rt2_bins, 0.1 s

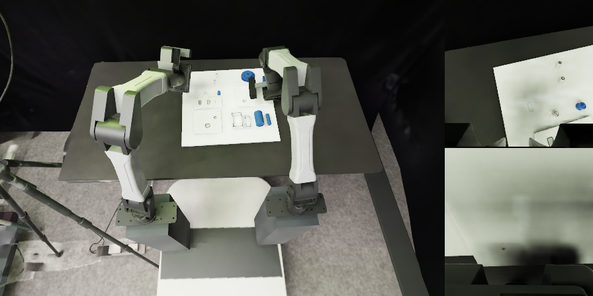R 446 -307 19, -2 -31 -95, 100 -7 0, 18. L 470 122 84, 69 -19 -70, -26 -97 0, 30. Camera -192 2 830, 46 -2 -89, -6 -100 -1

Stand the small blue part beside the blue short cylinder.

0 129 127 130 126 126 129 139 128 128 128 128 128 128 152
